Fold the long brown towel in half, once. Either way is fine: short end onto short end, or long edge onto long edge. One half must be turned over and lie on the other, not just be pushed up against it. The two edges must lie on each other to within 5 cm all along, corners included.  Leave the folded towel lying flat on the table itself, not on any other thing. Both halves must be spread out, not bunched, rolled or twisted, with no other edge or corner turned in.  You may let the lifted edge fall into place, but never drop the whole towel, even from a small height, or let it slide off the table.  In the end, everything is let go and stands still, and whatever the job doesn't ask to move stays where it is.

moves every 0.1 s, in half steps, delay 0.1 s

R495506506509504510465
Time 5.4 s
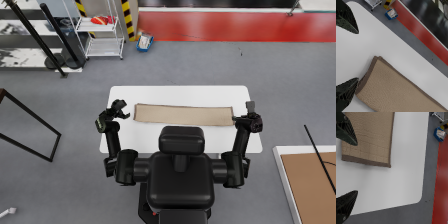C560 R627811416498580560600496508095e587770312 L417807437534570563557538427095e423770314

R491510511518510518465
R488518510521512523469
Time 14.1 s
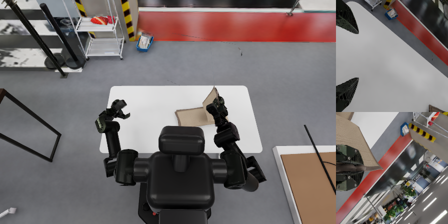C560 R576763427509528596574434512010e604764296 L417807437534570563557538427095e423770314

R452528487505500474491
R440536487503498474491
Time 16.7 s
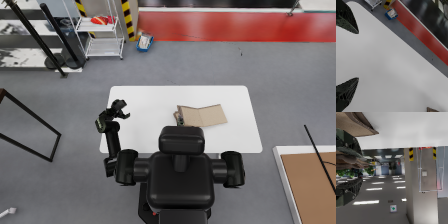C560 R513799412486498599506400499049e582773302 L417807437534570563557538427095e423770314

R452510485493484511500
R458498485494488508500
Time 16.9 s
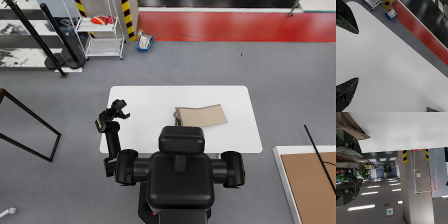C560 R507800410480500598510401503049e582773302 L417807437534570563557538427095e423770314

R456490486494488508500
R451486483493488511500
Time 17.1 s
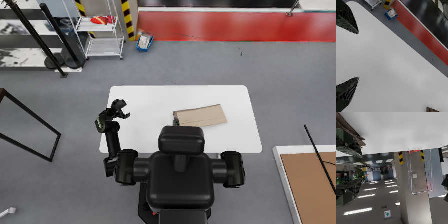C560 R503800408476502597512401505049e582773302 L417807437534570563557538427095e423770314

R472492491495494506500
R472470490492494509500
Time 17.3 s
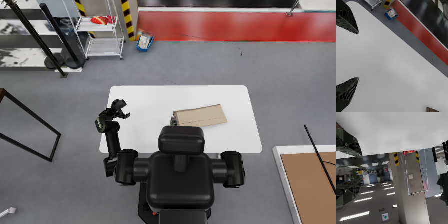C560 R499799407472503596515402508049e582773302 L417807437534570563557538427095e423770314

R464448484486492515500
R474454489493494512500
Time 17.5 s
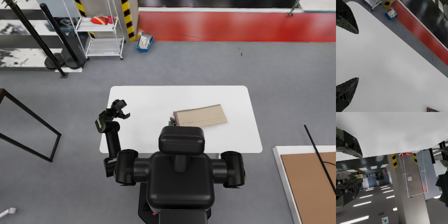C560 R496796405470507595518403513049e583773303 L417807437534570563557538427095e423770314

R493482498
hold
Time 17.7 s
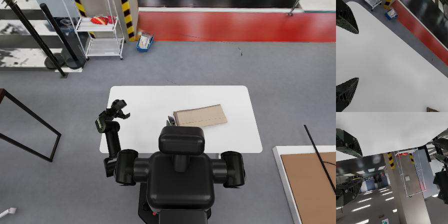C560 R493792404468507594522404515049e583773303 L417807437534570563557538427095e423770314

hold
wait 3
R497468497492500509520
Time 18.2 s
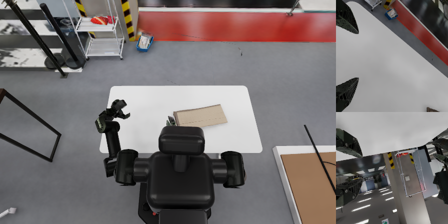C560 R493792404467507594522404515049e583773303 L417807437534570563557538427095e423770314

R489432491484500517520
R485400490482500524516
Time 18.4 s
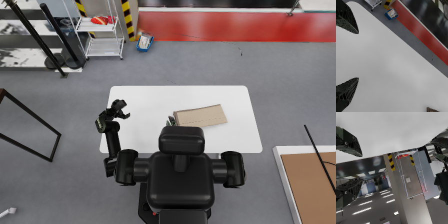C560 R493789404467511594525405519058e584773303 L417807437534570563557538427095e423770314

R486396489480500525507
R490430495488500516500
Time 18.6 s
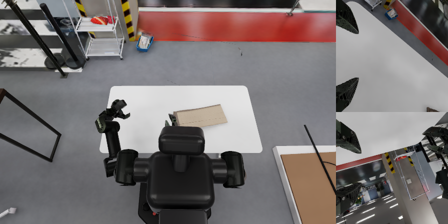C560 R492780403466515593532409527068e583773304 L417807437534570563557538427095e423770314

R494468500498500507500
hold
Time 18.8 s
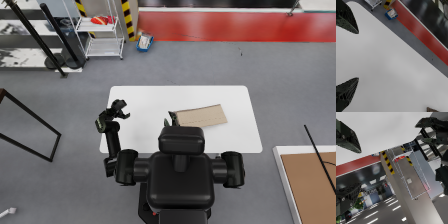C560 R491774403466516593536412529069e582773305 L417807437534570563557538427095e423770314

hold
hold
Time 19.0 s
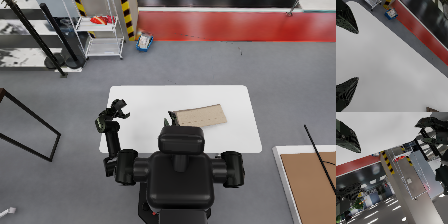C560 R491774403466517593536412529069e582773305 L417807437534570563557538427095e423770314

hold
hold
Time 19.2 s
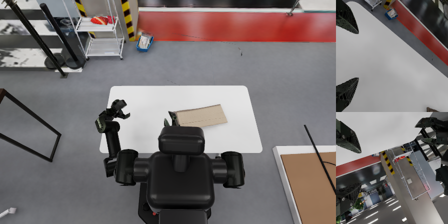C560 R491774403466517593537412529069e582773305 L417807437534570563557538427095e423770314

hold
hold
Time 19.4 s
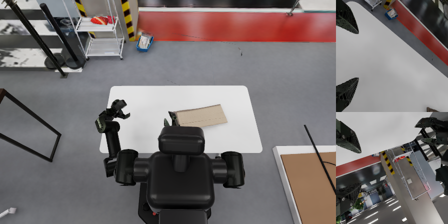C560 R491774403466517593537412529069e582773305 L417807437534570563557538427095e423770314

hold
hold
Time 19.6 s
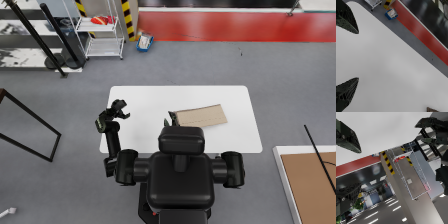C560 R491774403466517593537412529069e582773305 L417807437534570563557538427095e423770314

hold
hold
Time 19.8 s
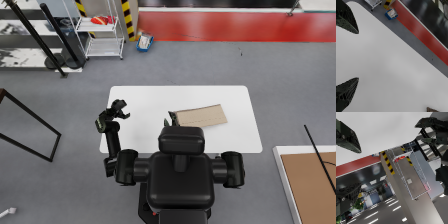C560 R491774403466517593537412529069e582773305 L417807437534570563557538427095e423770314

hold
hold
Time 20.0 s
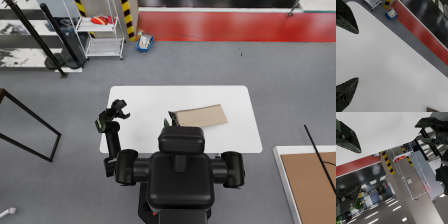C560 R491774403466517593537412529069e582773305 L417807437534570563557538427095e423770314

done
